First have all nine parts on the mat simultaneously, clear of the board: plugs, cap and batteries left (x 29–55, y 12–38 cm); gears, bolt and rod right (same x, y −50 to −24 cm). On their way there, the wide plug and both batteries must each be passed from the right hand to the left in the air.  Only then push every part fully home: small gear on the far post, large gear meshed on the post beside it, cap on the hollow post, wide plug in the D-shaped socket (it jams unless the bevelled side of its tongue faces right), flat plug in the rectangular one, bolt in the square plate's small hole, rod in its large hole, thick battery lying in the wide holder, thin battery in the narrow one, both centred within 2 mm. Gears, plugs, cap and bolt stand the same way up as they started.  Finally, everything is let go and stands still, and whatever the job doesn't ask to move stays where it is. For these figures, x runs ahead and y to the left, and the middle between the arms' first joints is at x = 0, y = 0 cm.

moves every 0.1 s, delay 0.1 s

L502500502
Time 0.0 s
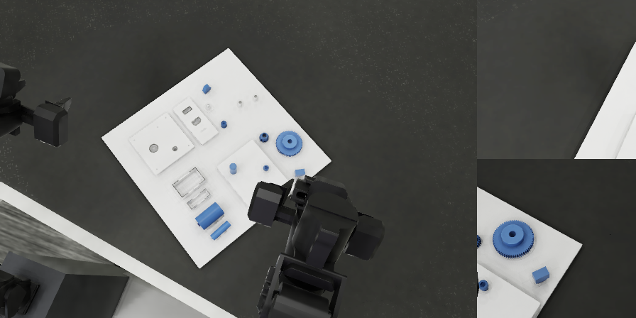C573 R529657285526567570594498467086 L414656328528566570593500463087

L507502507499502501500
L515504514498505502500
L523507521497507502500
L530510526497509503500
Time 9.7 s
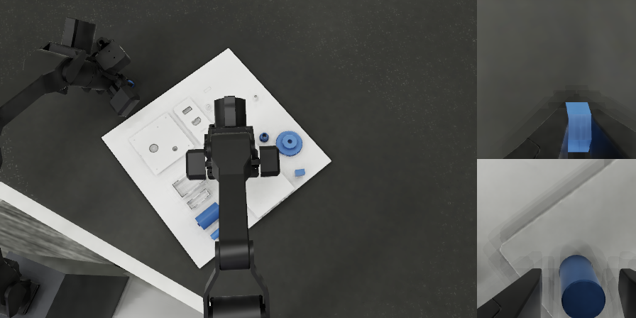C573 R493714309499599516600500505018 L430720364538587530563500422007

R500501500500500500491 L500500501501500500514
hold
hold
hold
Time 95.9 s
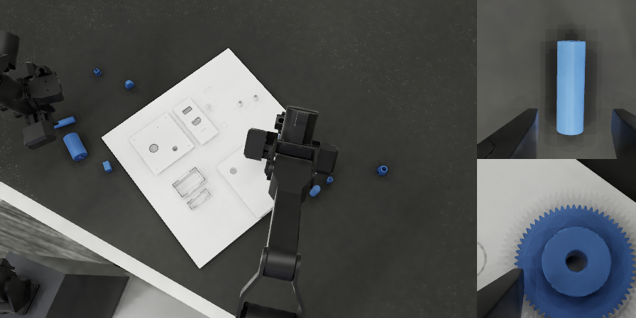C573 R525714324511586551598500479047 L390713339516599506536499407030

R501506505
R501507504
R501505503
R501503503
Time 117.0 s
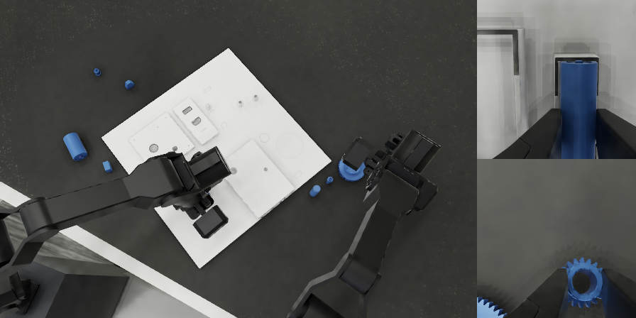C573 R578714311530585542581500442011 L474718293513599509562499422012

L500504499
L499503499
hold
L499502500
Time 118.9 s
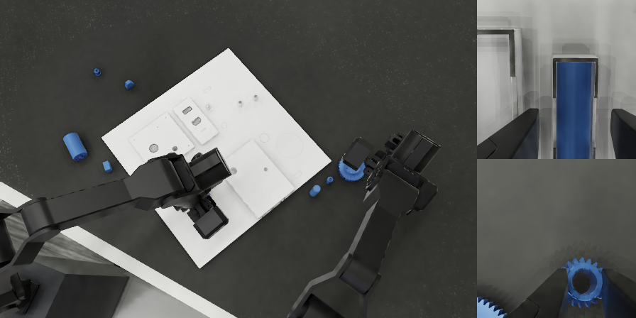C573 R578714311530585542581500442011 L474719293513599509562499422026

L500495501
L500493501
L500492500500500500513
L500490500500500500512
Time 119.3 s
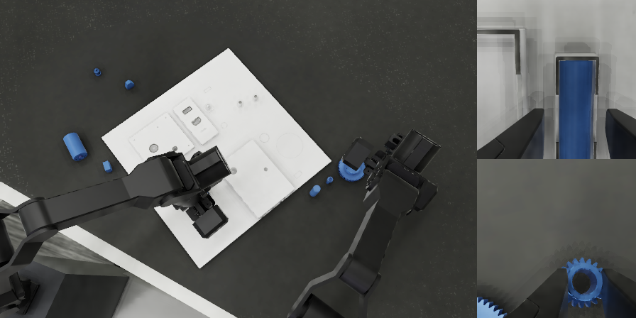C573 R578714311530585542581500442011 L474716293513599509562499422034

L500489500500500500516
L500488500500500499510
L500492500500500499505
L500497500
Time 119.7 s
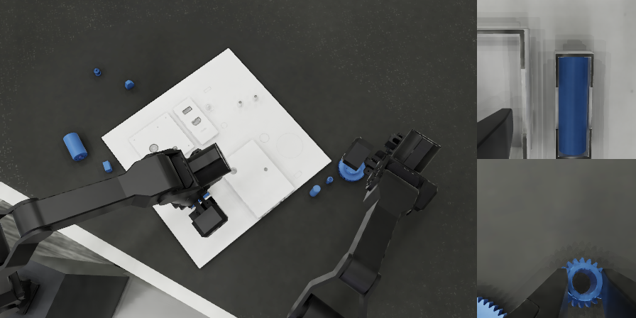C573 R578714311530585542581500442011 L474713294513599509562499422050

hold
hold
L496500505500496500500
L482499518500487500500
L462498534499476500500
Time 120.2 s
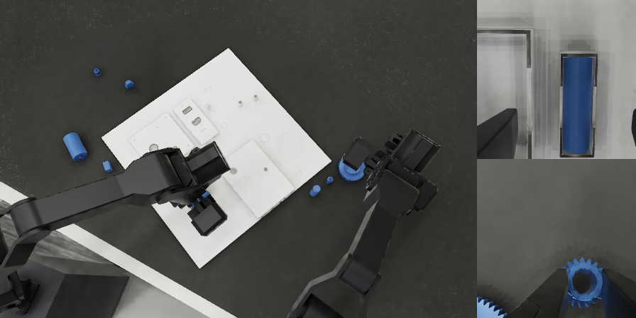C573 R578714311530585542581500442011 L471713296513599510567498426048

L443497545499465500500
L428497549499457500500
L417496546499452500500
L411497538500450500500
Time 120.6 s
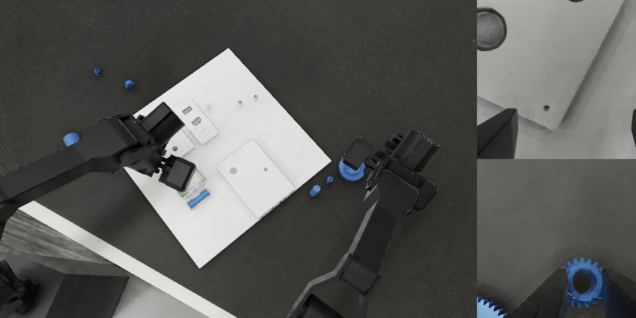C573 R578714311530585542581500442011 L445711314506599514596498474048

L410498527500451500500
L416500516500454500500
L428500507500461500500
L445500501500469500500
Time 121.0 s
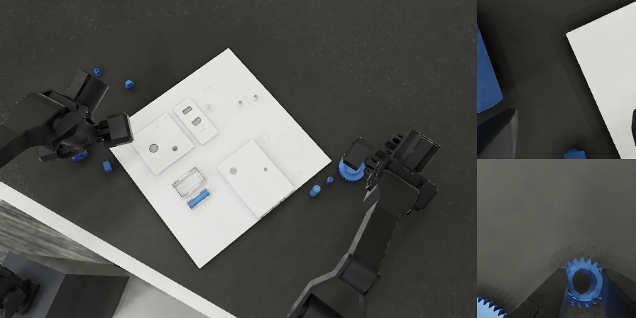C573 R578714311530585542581500442011 L411710322495599515593499537048

L467500499501482500500
L487500499501493500500
L498500499
hold
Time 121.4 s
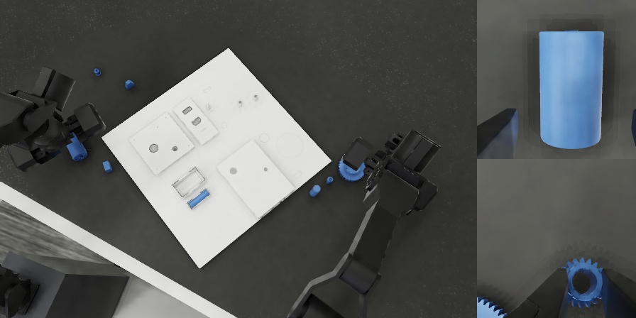C573 R578714311530585542581500442011 L403710322493599515586499551048

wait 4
R494499507500498500500
R477497526500493500500
R453495551501487500500
R428493568501481500500
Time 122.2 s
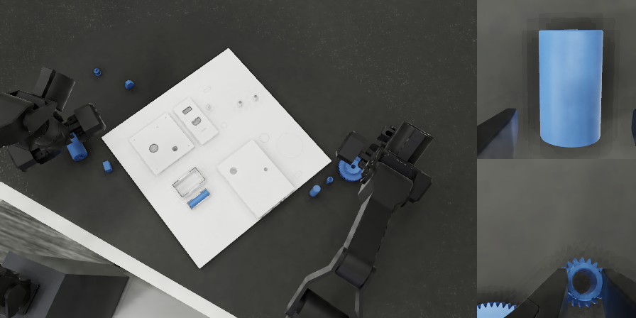C573 R570713321527585545586500449011 L403710322493599515586499551048

R408493572500478500500
R395493567500476500500
R389494556500476500500
R395495541500479500500
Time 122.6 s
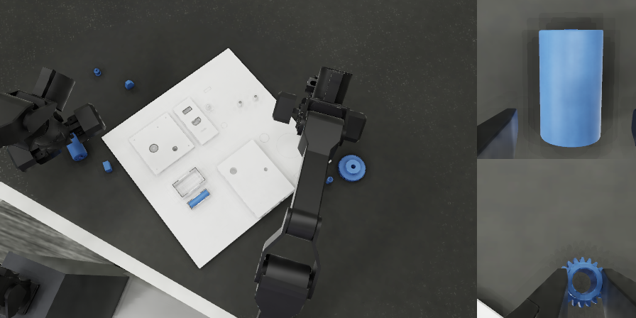C573 R529711348511585552598500479011 L403710322493599515586499551048

R414496526500484499500
R446499514500490500500
R480500505500496500500
hold
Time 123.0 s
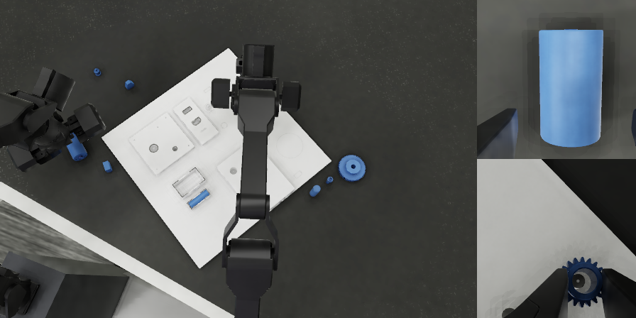C573 R505710354502585553600500495011 L403710322493599515586499551048

hold
hold
R499502500
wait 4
R499500501 L499504502
R498501501498500500500 L499510503
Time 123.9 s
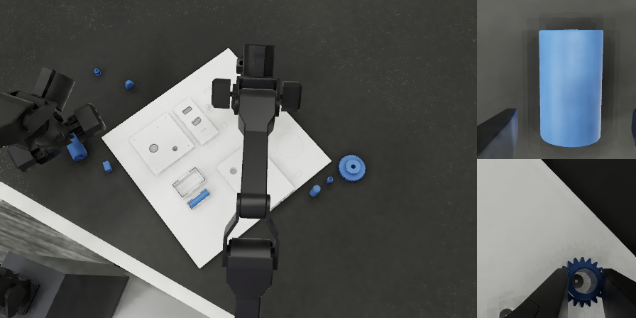C573 R506710354503585553600500495011 L403711322493599515586499551048

R499505501 L498514503500499500500
R500508500 L498514502
R500511500 L498513502
R500511501 L499514502
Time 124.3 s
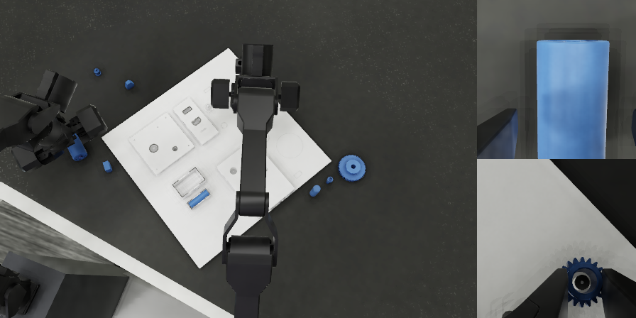C573 R505712355502586551600500495011 L403715323493599515586499552048

R500511501 L499511501
R500510500 L499507501
R500511500 L500503501500500500477
R500511500 L500502500499500500477
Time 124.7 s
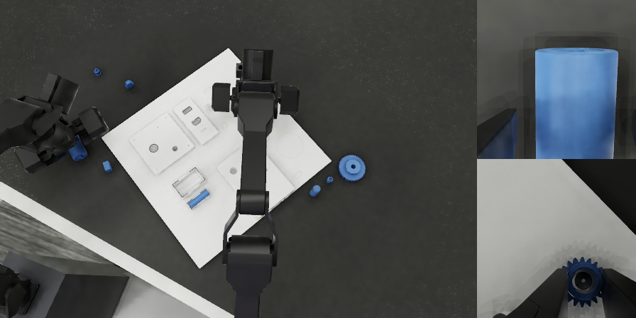C573 R505717355503586551600500495011 L402719323493599515585499552035

R500506500 L500501499499500500489
R500502500 L500501500500500500495
R500502499 L500497499500500500495
R500502499 L500493499500500500495
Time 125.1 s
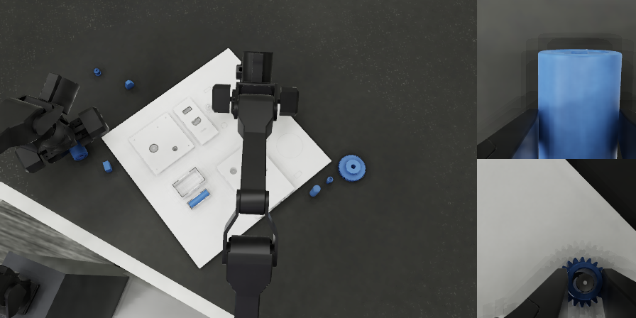C573 R505718355503585552600500495011 L402719323492599515585499552030

R500502499 L500492500500500500505
R500503499 L500492501
L500493500
L500493500
